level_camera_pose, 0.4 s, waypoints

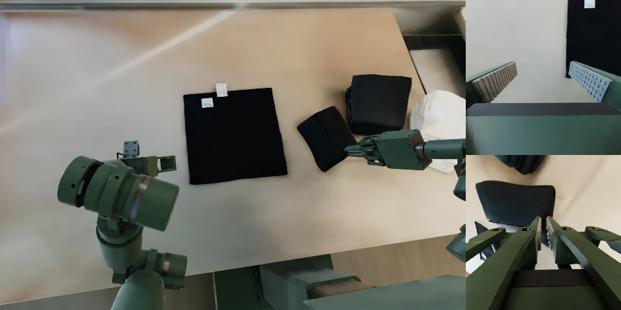R 458 710 258, -22 93 29, 56 37 -75, 9. L -140 623 170, -1 95 32, 99 -3 13, 85. Camera 774, 11 95 31, 99 -12 0
R615677314478593529556537425009 L465656293499595532599497513085

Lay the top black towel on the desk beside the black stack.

R615681314479594528557535426000
